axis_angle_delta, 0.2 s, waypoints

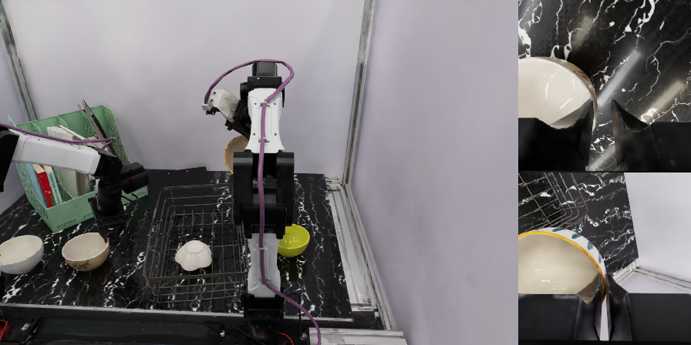R 352 -261 338, 67 40 -63, 74 -27 61, 5. L 277 134 66, 30 35 -89, 56 -82 -13, 22. Camera -547 -319 732, 87 4 -48, 4 -100 0

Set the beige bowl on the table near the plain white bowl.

right position: 0.6 2.2 -1.4; rotation: 0.49 0.66 -0.57 12.3; gripper: 0.0
left position: 0.1 -0.1 3.8; rotation: -0.74 -0.27 -0.61 3.1; gripper: 2.2
